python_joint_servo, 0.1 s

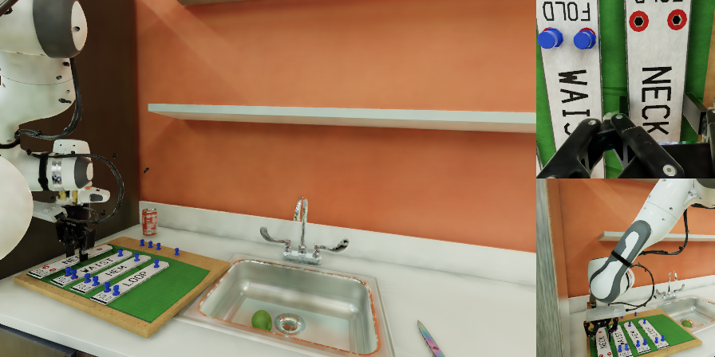R joints 31 31 7 -116 -5 146 44, 465 378 150, -2 1 -100, 7 100 1, 51. Camera -78 -368 532, 95 28 -16, 29 -96 5
arm.servo_j([0.549, 0.534, 0.125, -2.030, -0.095, 2.557, 0.774])
arm.gripper.move(0.051)

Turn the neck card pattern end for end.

arm.servo_j([0.571, 0.568, 0.108, -1.994, -0.114, 2.561, 0.803])
arm.gripper.move(0.012)
